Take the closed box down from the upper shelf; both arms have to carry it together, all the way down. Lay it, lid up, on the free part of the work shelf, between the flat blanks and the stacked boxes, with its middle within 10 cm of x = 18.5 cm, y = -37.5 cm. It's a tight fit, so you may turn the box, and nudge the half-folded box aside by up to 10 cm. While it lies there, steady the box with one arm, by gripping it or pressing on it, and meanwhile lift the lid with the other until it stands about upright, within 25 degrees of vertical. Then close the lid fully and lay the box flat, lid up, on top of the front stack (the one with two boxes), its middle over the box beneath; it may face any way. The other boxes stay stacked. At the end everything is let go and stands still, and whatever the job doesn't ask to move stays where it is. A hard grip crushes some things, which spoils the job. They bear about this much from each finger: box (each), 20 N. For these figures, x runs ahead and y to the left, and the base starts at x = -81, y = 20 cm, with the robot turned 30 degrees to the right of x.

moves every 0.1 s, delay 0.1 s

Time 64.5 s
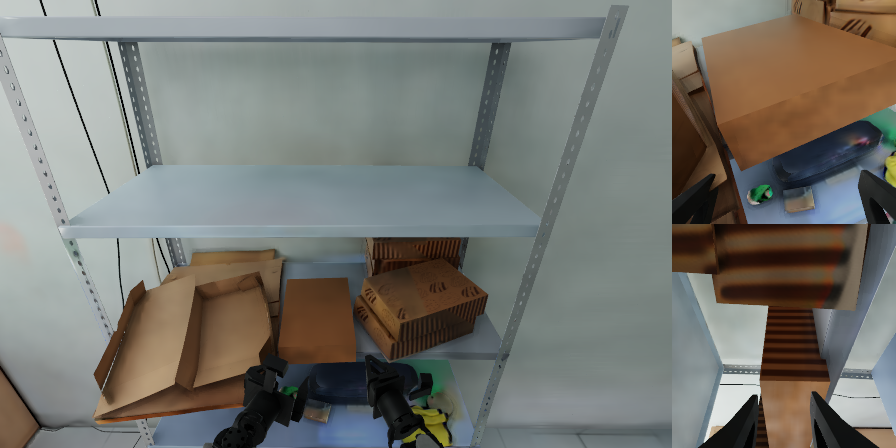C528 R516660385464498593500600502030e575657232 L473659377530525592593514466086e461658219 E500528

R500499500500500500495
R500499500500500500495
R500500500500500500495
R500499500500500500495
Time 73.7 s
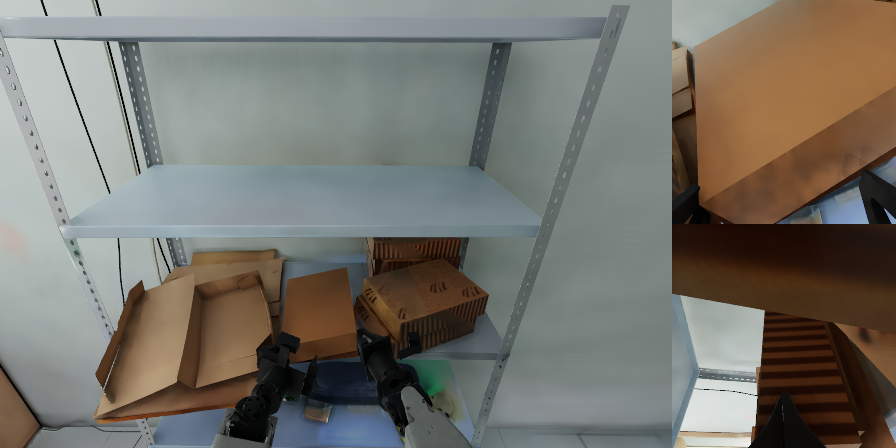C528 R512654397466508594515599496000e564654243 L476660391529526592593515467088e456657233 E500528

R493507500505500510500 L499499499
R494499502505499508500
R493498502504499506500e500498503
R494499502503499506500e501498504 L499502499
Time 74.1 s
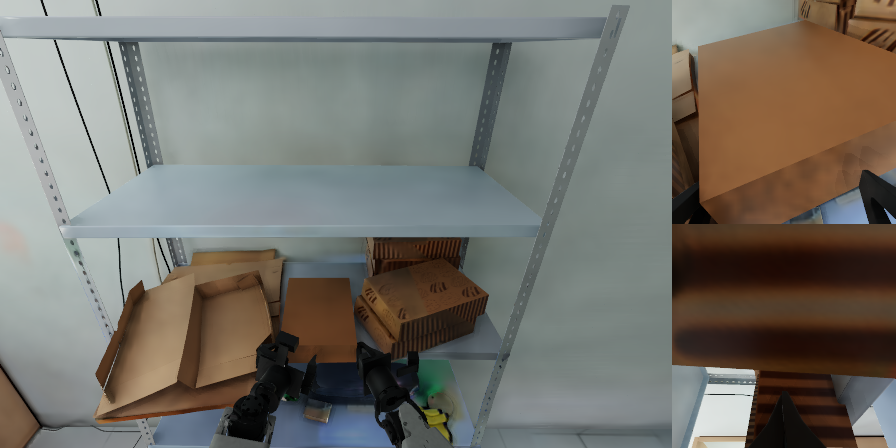C528 R512659397466502594503600499000e562655241 L476659391529525593593515467088e456657233 E500528

R495499501503499503500 L499502499
R500496502 L497502499
R504492503 L495501499
R506491503 L493501500
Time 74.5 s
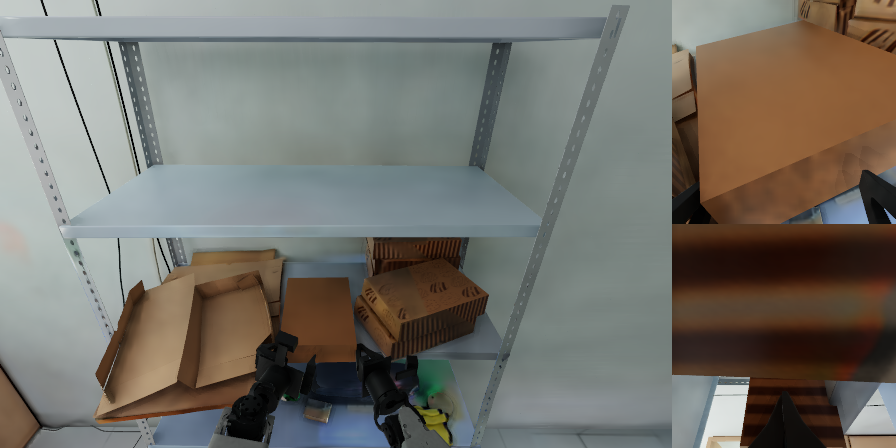C528 R512661397465500594499600500000e563655242 L476659391530525592593514466088e455657233 E500528

R508491504 L492501500
R510489505e511498505 L490501500
R512487506503501500500e511498505 L489501500
R514486506504501499500 L488501501
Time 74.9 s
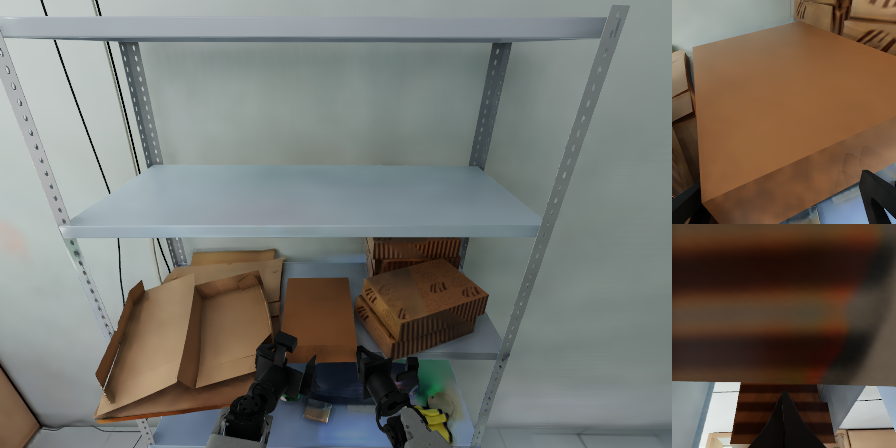C528 R512663397463501593499600498000e564655242 L476659391532525591592513464088e455657233 E500528

R513485507504502499500 L487501501
R510483507504502500500 L487500502500497502500
R508483506504502500500 L487501502500497502500
R508483506504502500500 L487501502500497502500
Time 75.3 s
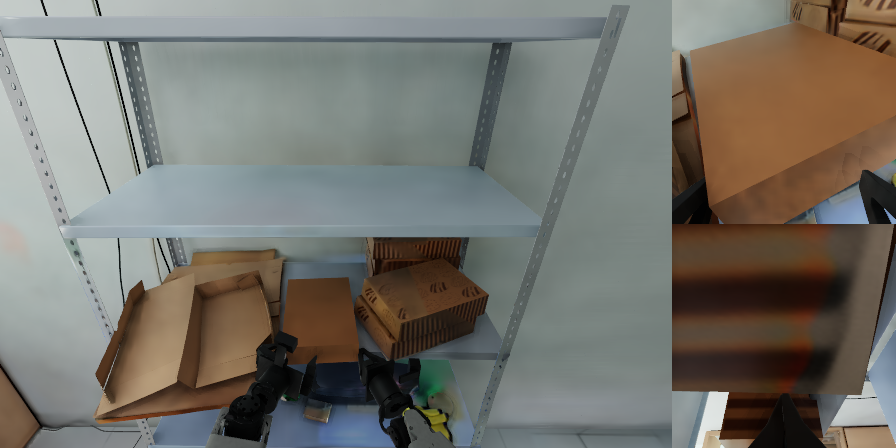C528 R513664397463502593499600498000e566655242 L477659390533525591592513463088e455657233 E500528

R508483506504502500500 L487501502500497501500
R508483506504502500500 L487501502500496501500
R507486505503502500500 L490500501500497501500
R504489504 L493500501e495499500
R502494502 L497500500
R501497501 L497500500
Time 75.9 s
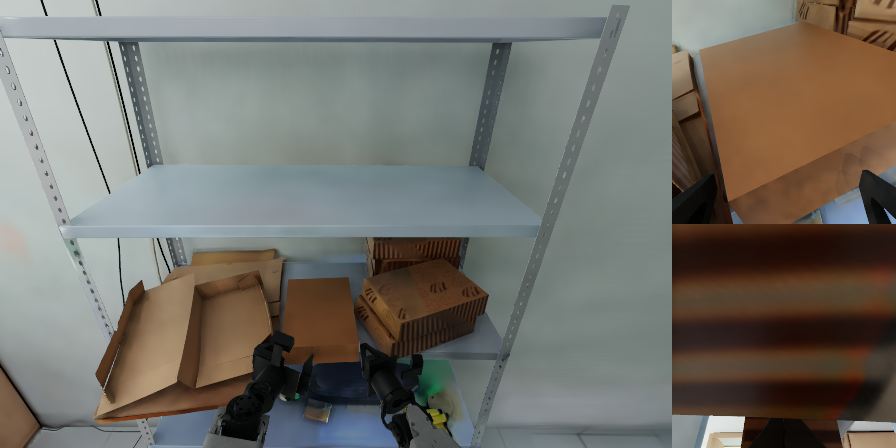C528 R514661398464499593499600500000e566655243 L474659391531524592593514465088e454657233 E500528

R501499500
hold
L502499500
hold
R501499490500500500525 L502487491
R502500480500500500525 L501476481
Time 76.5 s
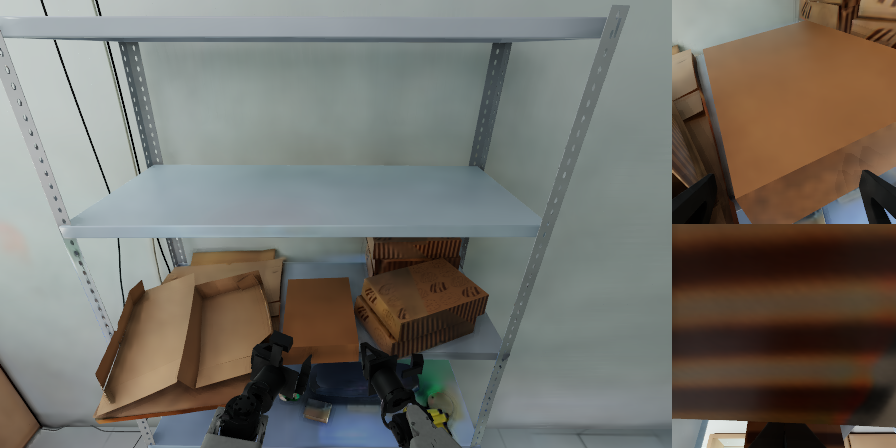C528 R515659398464499593499600501005e567655241 L474658390530525592593514466088e453657231 E500528

R503501474500500500519 L502469475
R500509473499501500527 L499472474
R497509475499501499525 L497473474
R494505478499501500516 L495474476499499501500
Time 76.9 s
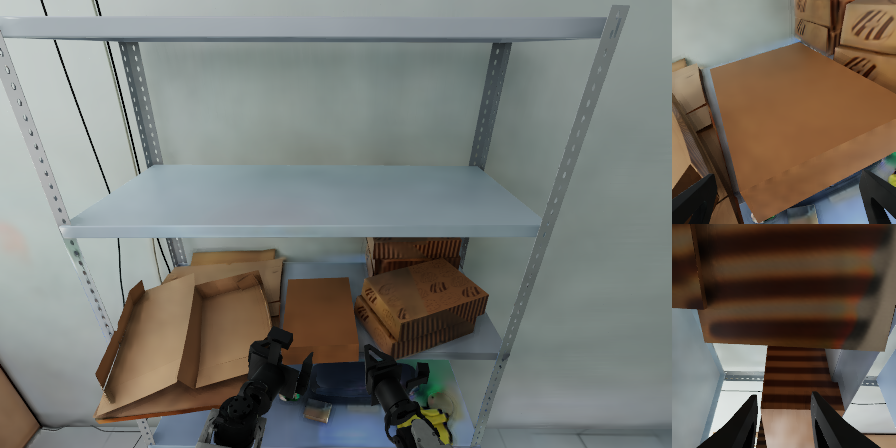C528 R516660389466498594499600502045e567656235 L475646381530524592593514466088e453658225 E500528

R479502487499505500520 L489475476500497501500
R467503495499508500519 L485477476500495500500
R456503498499509501512 L482480475500494500500
R449501500500507502514 L483481476499494500500
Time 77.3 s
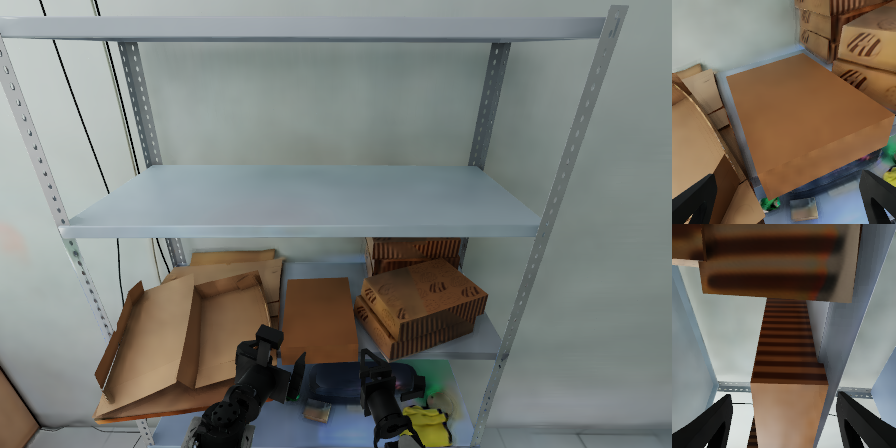C528 R509662386476499597501600501064e561657232 L470636372526525593594514470088e452658219 E500528

R456500505500508502513 L485480477499495500500
R473499506500505501508e487495514 L490487485500497500500
R486497511e502496519 L495495493
R495497517500500500500 L498501498
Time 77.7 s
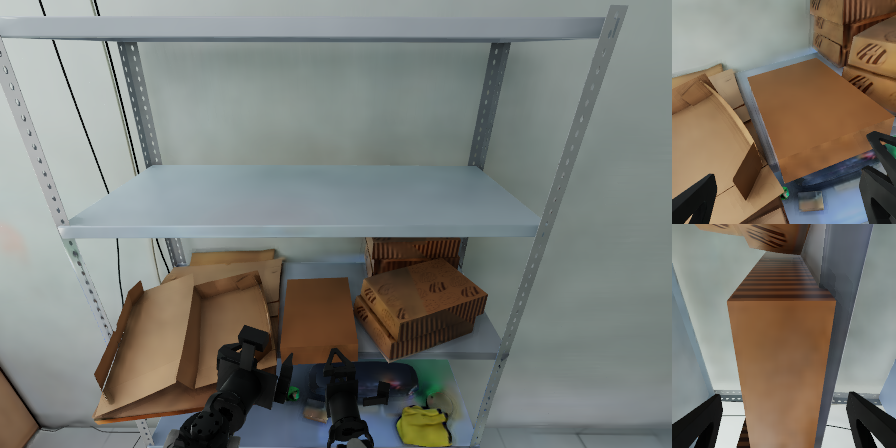C528 R493661386481498598499600502076e551655235 L467630366522525594596514474088e451658214 E500528

R507502524 L498501499
R501500521e506494524 L498500499
R497499514e510495520
R495497507501499499495
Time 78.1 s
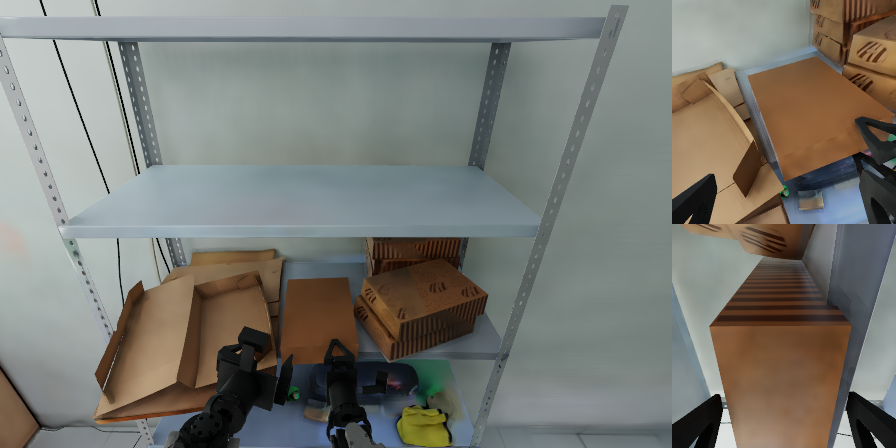C528 R495661394483499599499600501076e552654242 L466631366522525594596514474088e451658214 E500528

R503499503500500499495
R502502500499500500494
R500502499499500500494
R499502499500500500494
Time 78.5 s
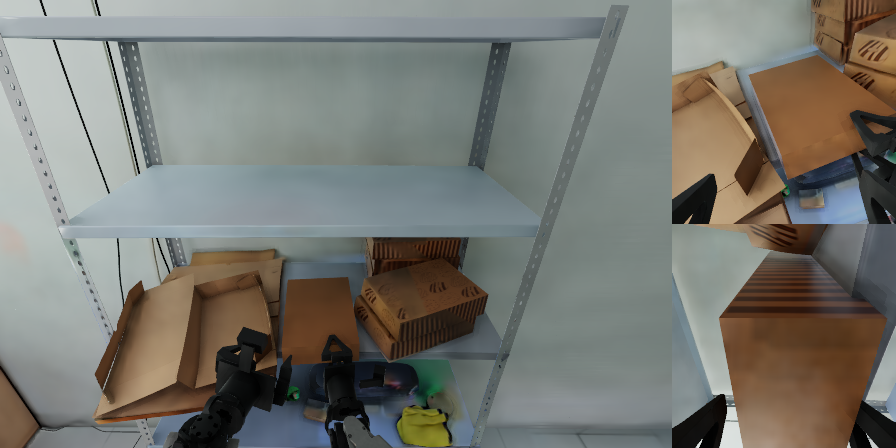C528 R496660396484498599500600502068e554653245 L466631366522525594596514474088e451658214 E500528

R498502499500500500494
R498501499500500500494
R499500499500500500494
R500500500500500500494
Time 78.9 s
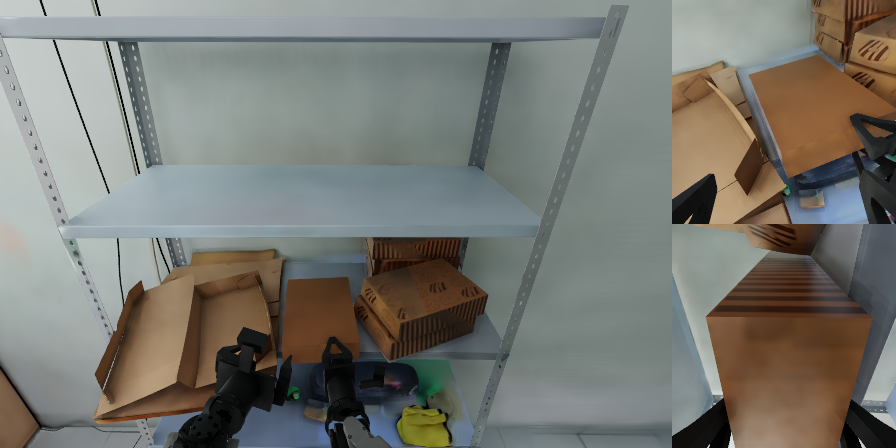C528 R496661396484498599500600502059e554653245 L466631366521525594596514475088e452658214 E500528

hold
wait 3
R500495499
R500491499
R500489499
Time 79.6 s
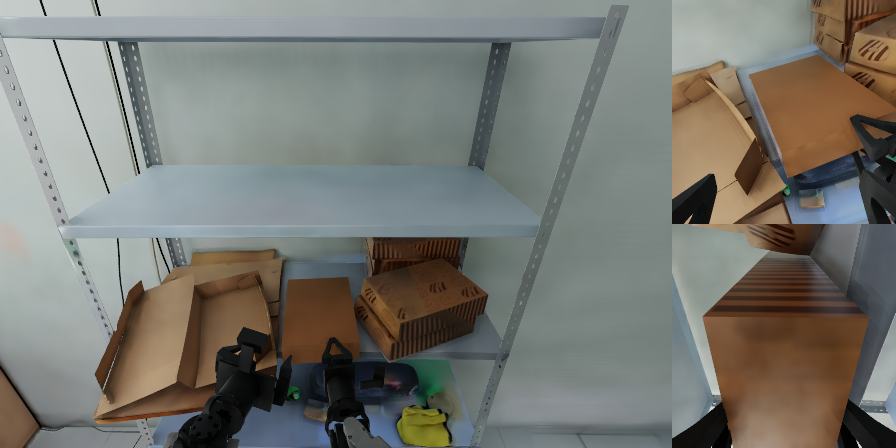C528 R496660396484499599500600501058e554653244 L466631366521525594596514475088e452658214 E500528

R500491499e512499504
R500492499e514499505
R502492500
R505487503
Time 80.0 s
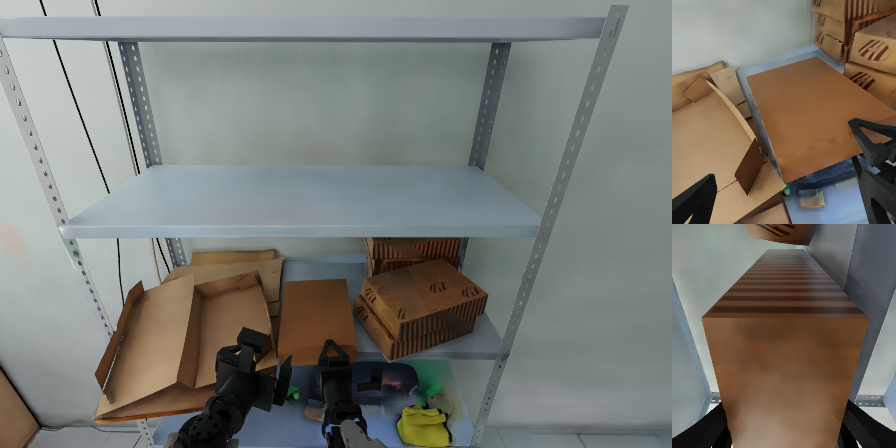C528 R495660394483500599500600500058e557653245 L466631366521525594596514475088e452658214 E500528

R503485502
R501489501
R501493501e506499504
R501495501e506499504
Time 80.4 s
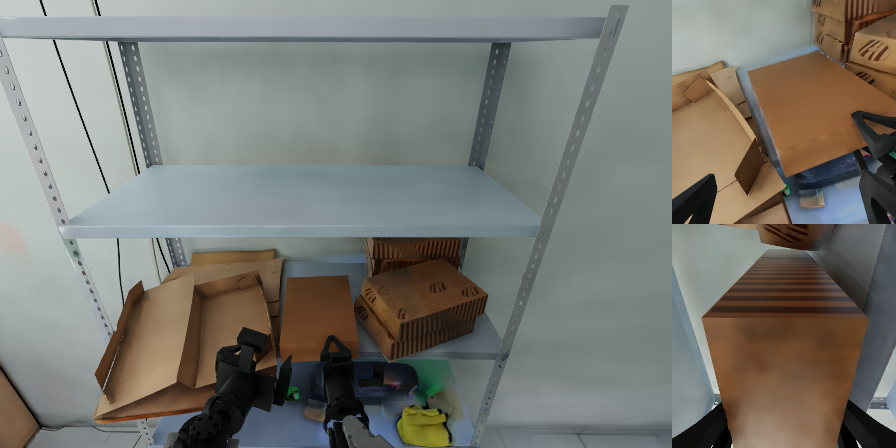C528 R496658394484500599500600500058e558653245 L466631366521525594596514475088e452658214 E500528

R502495502
R501494502
R500494501
R499495501
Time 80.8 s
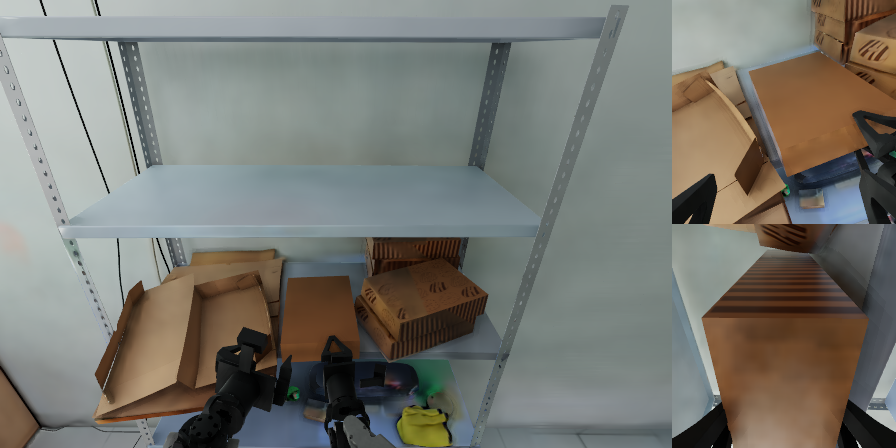C528 R496658394484500599500600500058e559653246 L466631366521525594596514475088e452658214 E500528

R500496501
R500497500
hold
hold
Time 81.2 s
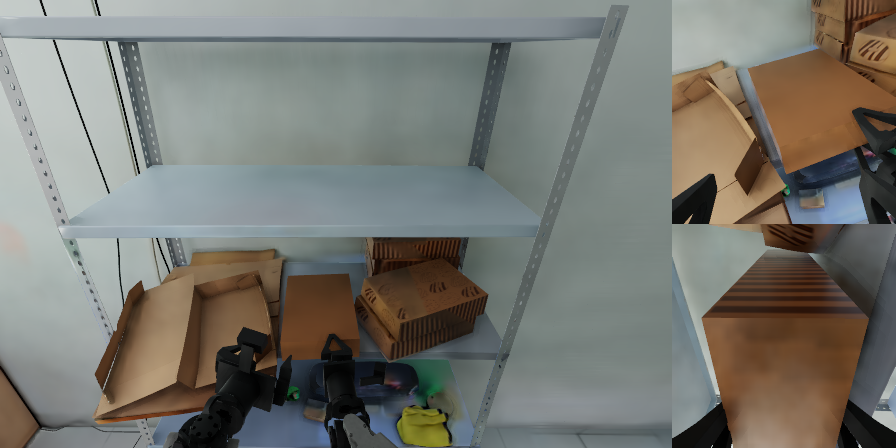C528 R496656394484499599500600501058e559653246 L466631366521525594596514475088e452658214 E500528

hold
hold
R501479496
R501456493
R501439491
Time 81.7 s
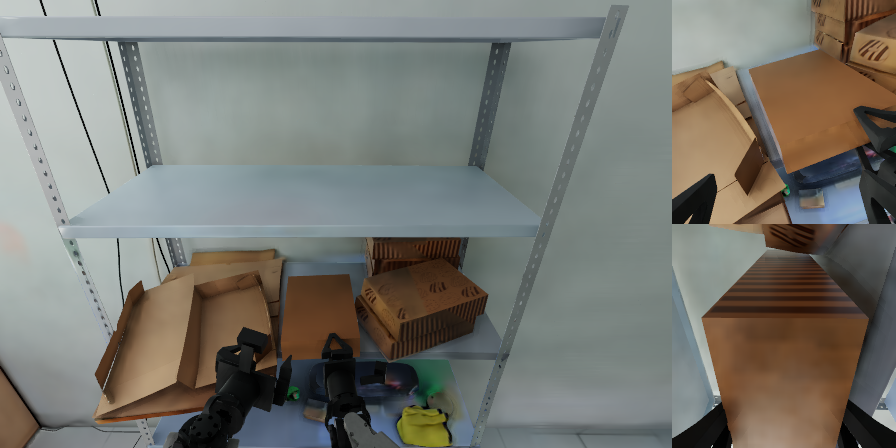C528 R496651393484501599500600499058e560653246 L466631366521525594596514475088e452658214 E500528

R501437491
R504444492
R507447492
R519460496
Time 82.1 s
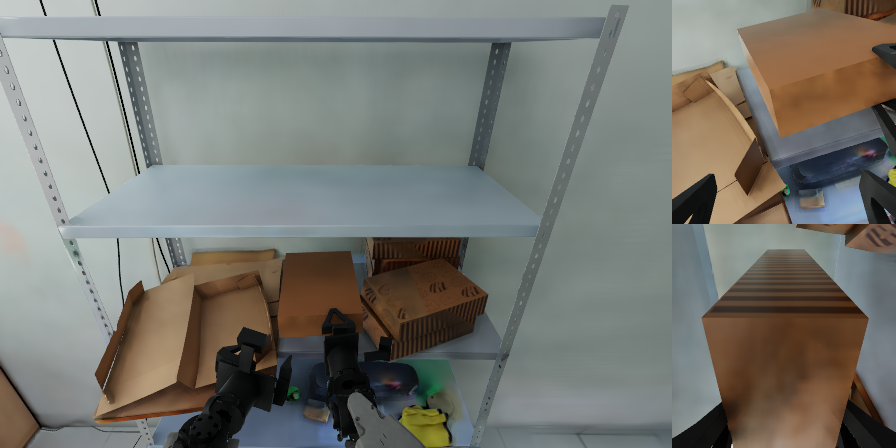C528 R497629390484500599500600500058e565653247 L466631366521525594596514475088e452658214 E500528

R530472499
R525488501e510501496
R529498502e511501493
R530503501
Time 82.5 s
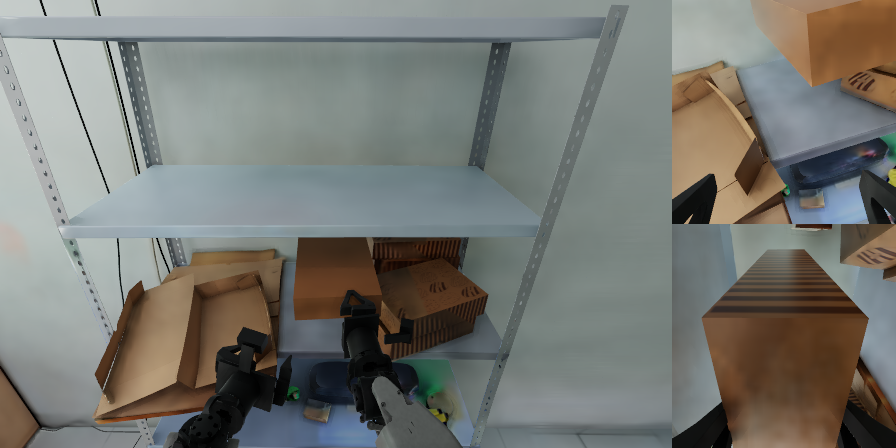C528 R509620391485497599500600503058e571653247 L466631366521525594596514475088e452658214 E500528

R531504499
R540504503
R544502504
R538501502
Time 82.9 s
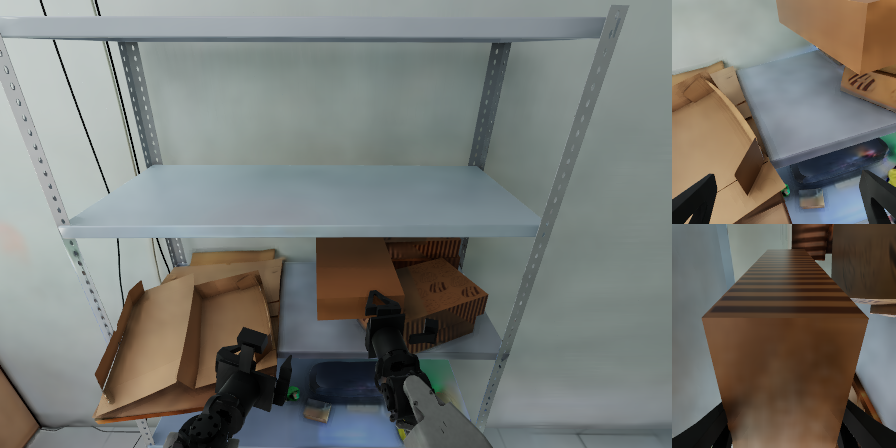C528 R522621391484498599500600502058e577654244 L466631366521525594596514475088e452658214 E500528

R535501501e514500490
R536502501e512500490
R536503501
R535503501
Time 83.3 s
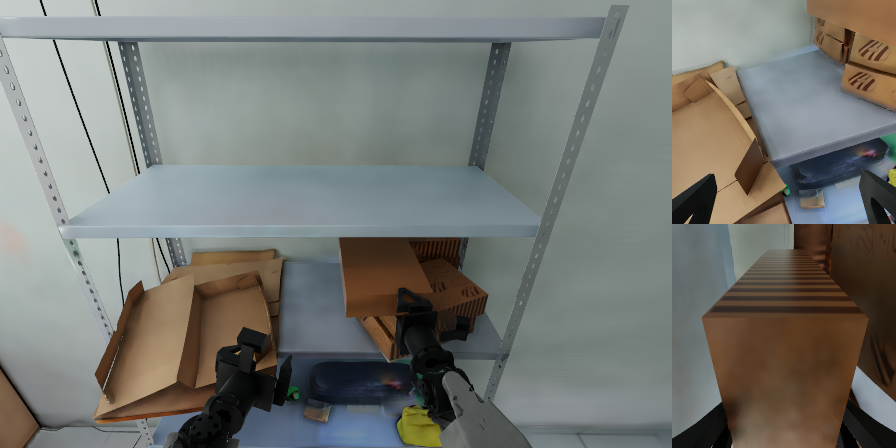C528 R536621392484498599500600502058e584653242 L466631366521525594596514475088e452658214 E500528

R538501502499499500500
R539501503
R538501502
R537502502e512498493
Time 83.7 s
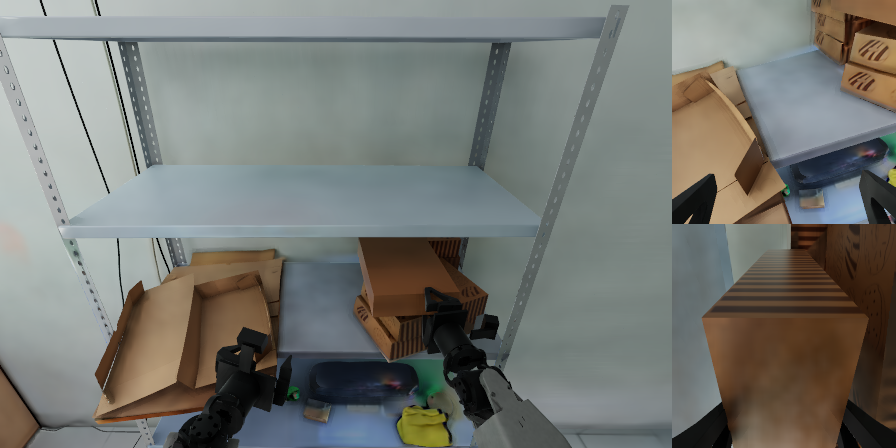C528 R551621394483498599500600502058e591653240 L466631366521525594596514475088e452658214 E500528

R534503502e509498493
R522504501
R515507501
R515509501
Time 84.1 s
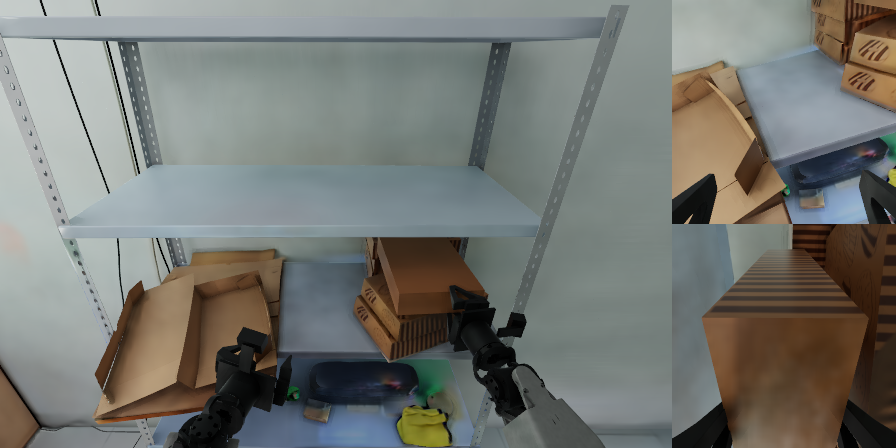C528 R561621394483498599500600502058e595652239 L466631366521525594596514475088e452658214 E500528

R516508501
R514510502
R506512501
R501512501
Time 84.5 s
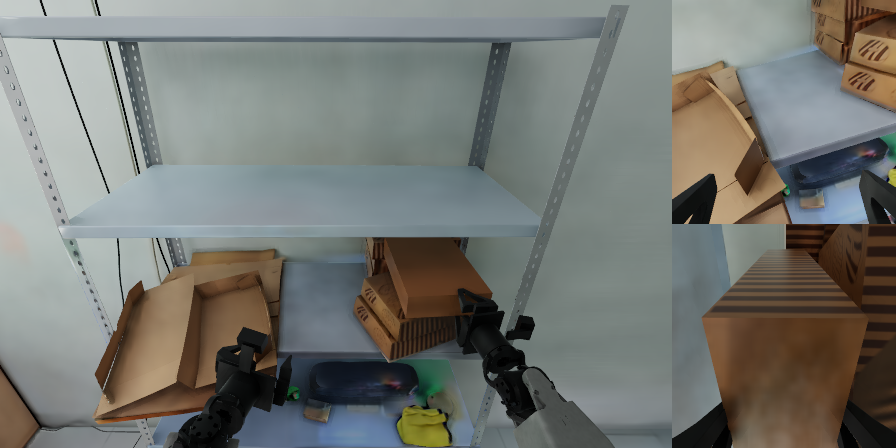C528 R566624395484498599500600502058e597652238 L466631366521525594596514475088e452658214 E500528

R500509500
R499507500
R499507500
R499510501
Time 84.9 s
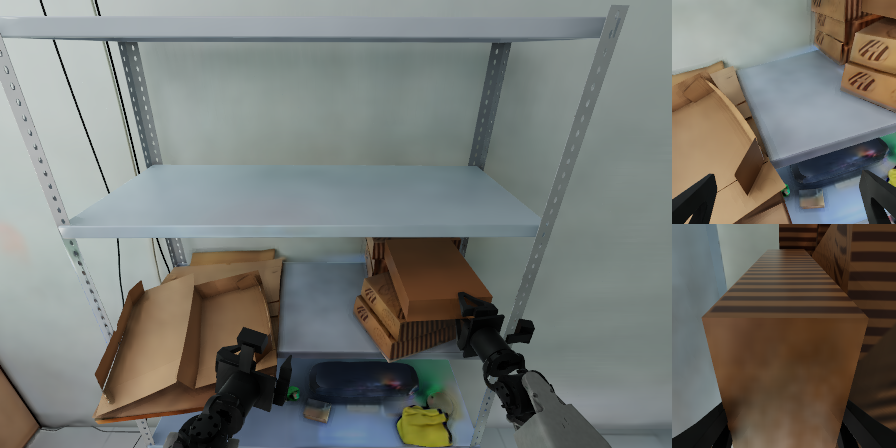C528 R567626395484498599500600502058e597652238 L466631366521525594596514475088e452658214 E500528

R498511501
R498509500
R498506499
R498503499
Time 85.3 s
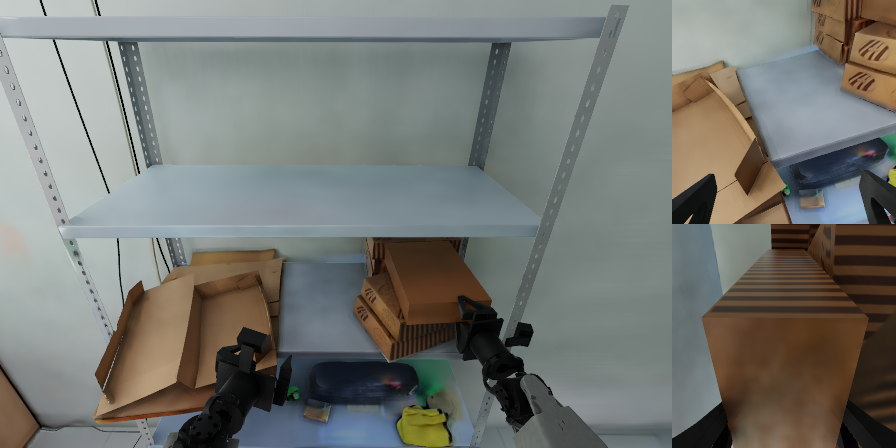C528 R567629396484499599501600501058e597652237 L466631366521525594596514475088e452658214 E500528

R498502499
R498502500
R498502500
R498501500
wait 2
R499500500500500500531
R500500500500500500531
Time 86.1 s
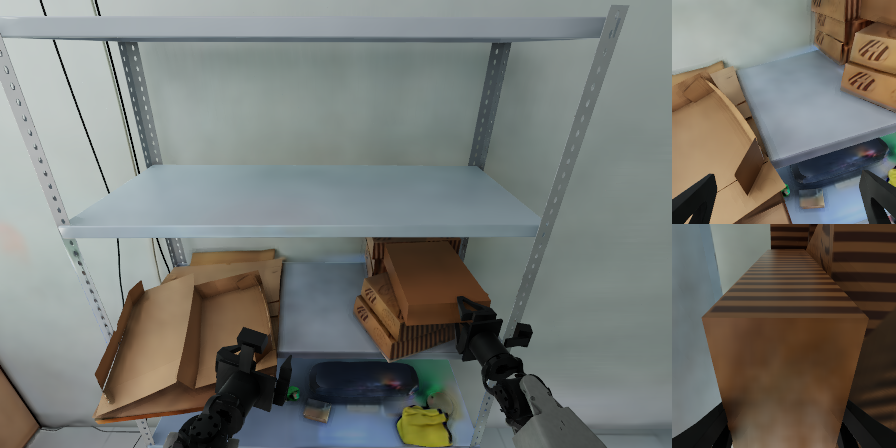C528 R567629396483498599501600502067e597652237 L466631366521525594596514475088e452658214 E500528

R500500500500500500521
R500500500500500500505
hold
hold
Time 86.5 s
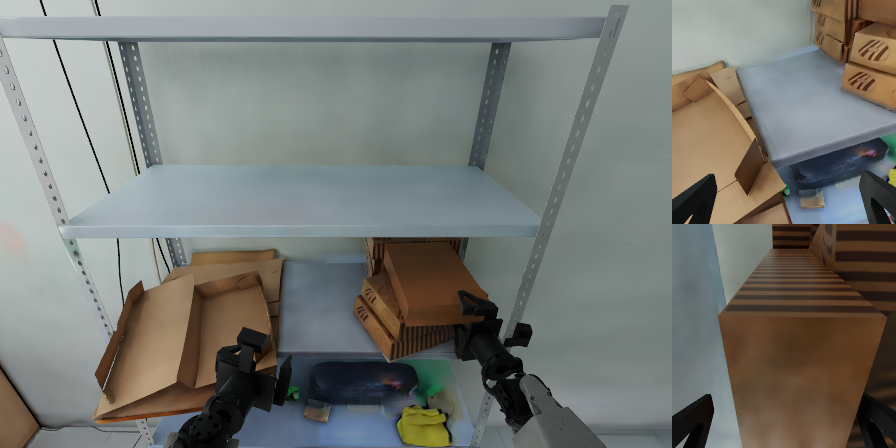C528 R567629396483498599500600502087e597652236 L466631366521525594596514475088e452658214 E500528

hold
R501499489
R501498478
R502498467
R505499466
R508499472
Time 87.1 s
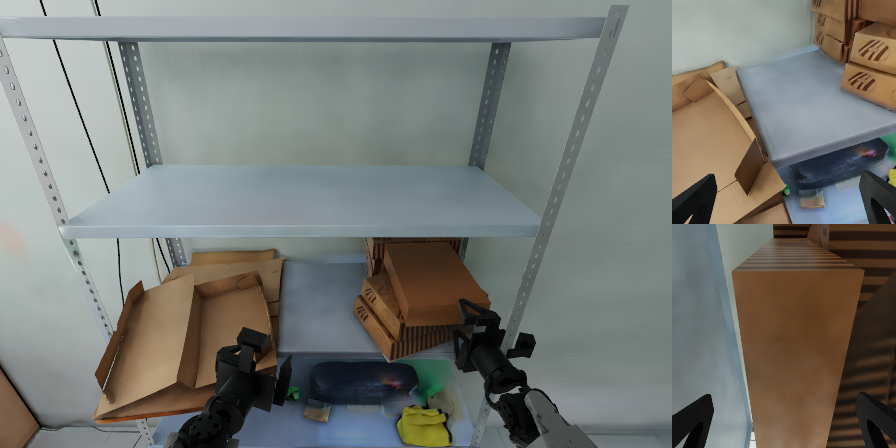C528 R565629385482498598500600502087e597653229 L466631366521525594596514475088e452658214 E500528

R506500477
R504500481
R504498484e499500484
R504498487e499500486
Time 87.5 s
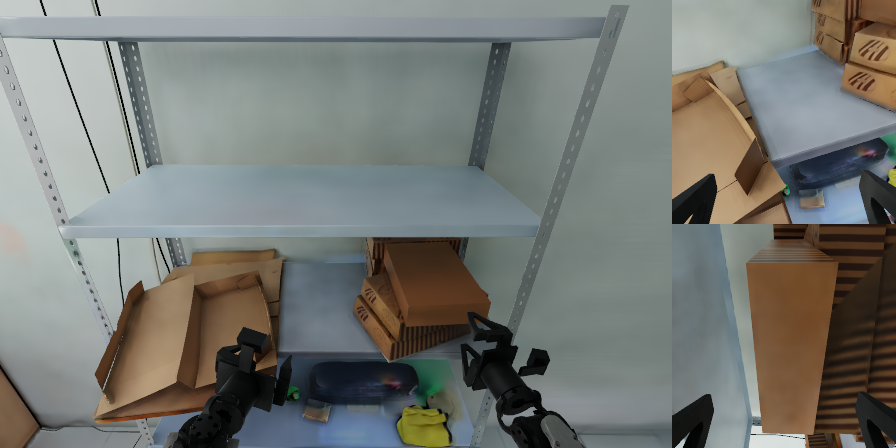C528 R566629378483498598500600502087e599653221 L466631366521525594596514475088e452658214 E500528

R503498489
R501498491
R502498492
R502498492
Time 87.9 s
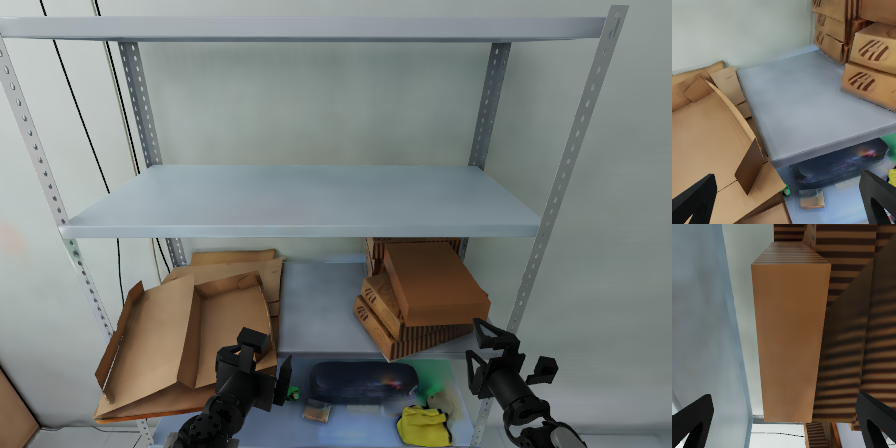C528 R567629374483498598500600502087e600653217 L466631366521525594596514475088e452658214 E500528

R503497492
R503497493
R503498497
R503498499
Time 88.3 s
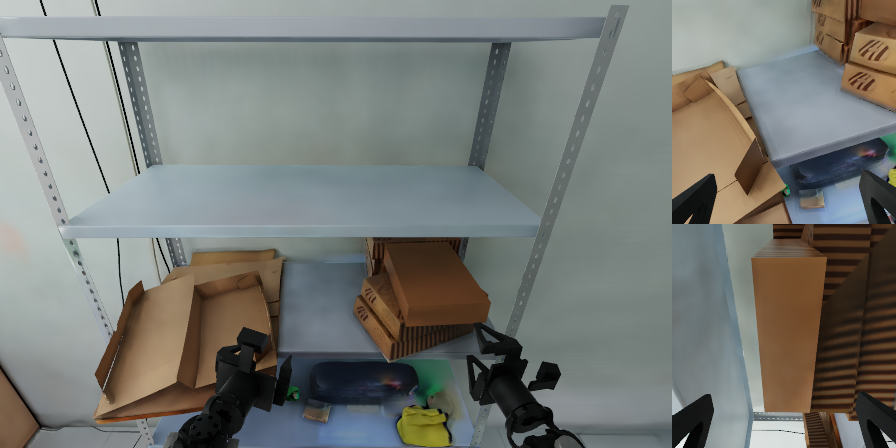C528 R567630372482498598499600501087e600653214 L466631366521525594596514475088e452658214 E500528

R503497500
R503497500
R503497500
R503497500
R502497500
R501497500
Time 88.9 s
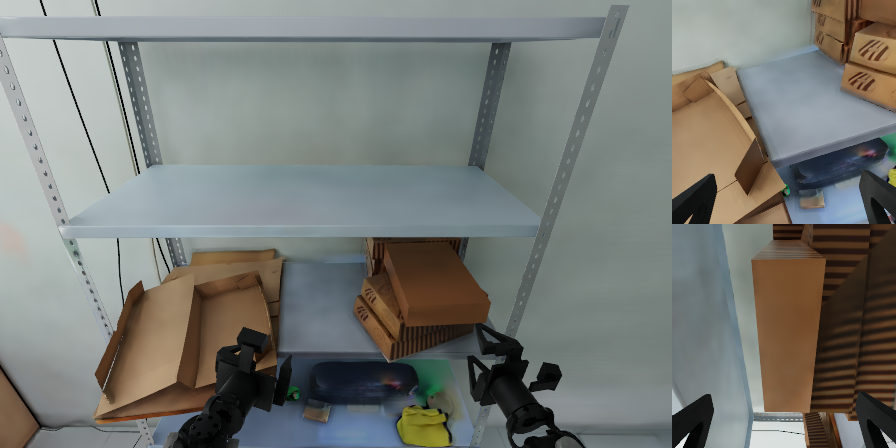C528 R567629372483498598499600502087e600653214 L466631366521525594596514475088e452658214 E500528

R501499500
hold
hold
hold
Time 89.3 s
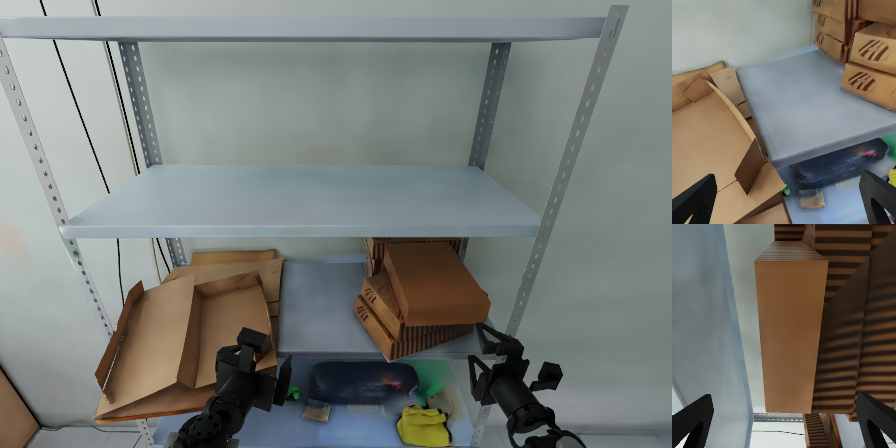C528 R567629372483498598500600502087e600653214 L466631366521525594596514475088e452658214 E500528

hold
hold
hold
hold
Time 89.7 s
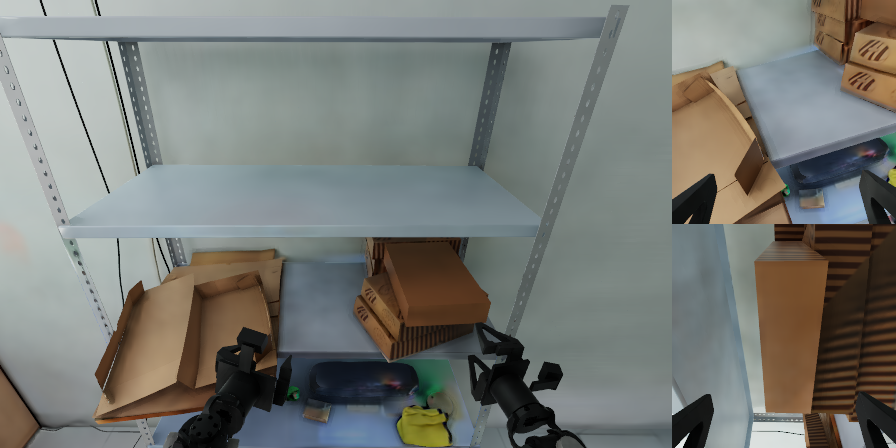C528 R567629372483498598500600502087e600653214 L466631366521525594596514475088e452658214 E500528

hold
hold
hold
hold
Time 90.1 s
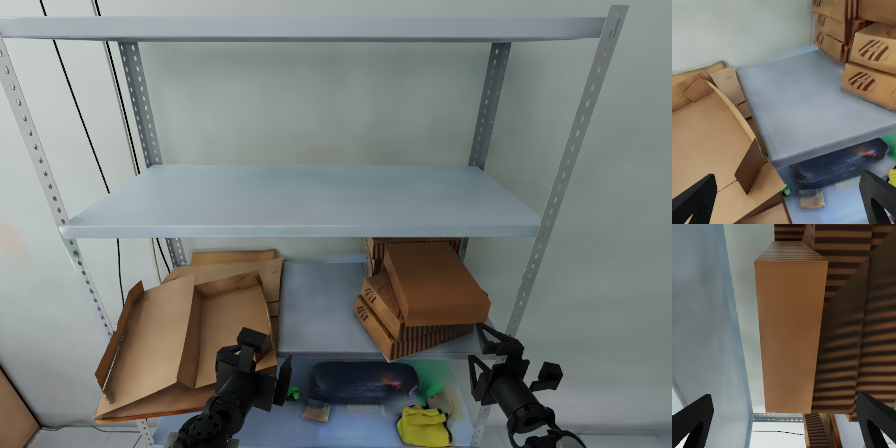C528 R567629372483498598500600502087e600653214 L466631366521525594596514475088e452658214 E500528

done
